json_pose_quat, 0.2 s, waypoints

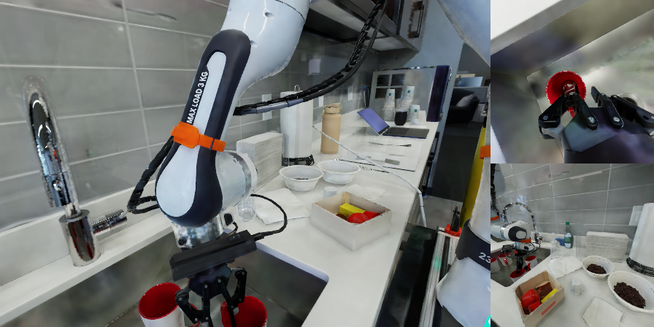R 353 251 -71, -37 10 -92, 43 90 -8, 35. Camera 92 452 354, 65 -70 -31, -74 -67 -4
{"arm": {"position": [0.353, 0.251, -0.071], "rotation": [0.196, -0.225, -0.954, -0.004], "gripper": 0.035}}

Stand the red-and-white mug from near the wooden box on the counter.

{"arm": {"position": [0.349, 0.249, -0.077], "rotation": [0.193, -0.220, -0.956, -0.004], "gripper": 0.036}}
